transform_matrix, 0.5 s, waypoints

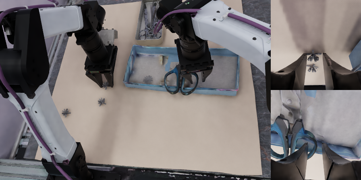R 326 60 48, 19 5 -98, 26 -96 1, 28. L 301 333 17, -1 0 -100, 9 -100 0, 28. Camera -82 -29 703, 45 32 -84, 24 -94 -23
right matrix: 0.946 0.264 0.188 0.326 0.260 -0.965 0.045 0.060 0.193 0.006 -0.981 0.048; gripper: 0.028
left matrix: 0.996 0.093 -0.013 0.301 0.093 -0.996 0.000 0.333 -0.012 -0.002 -1.000 0.017; gripper: 0.028

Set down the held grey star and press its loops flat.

right matrix: 0.935 0.273 0.225 0.328 0.258 -0.962 0.093 0.049 0.242 -0.029 -0.970 0.129
left matrix: 0.995 0.093 -0.020 0.300 0.093 -0.996 0.001 0.333 -0.020 -0.002 -1.000 0.015
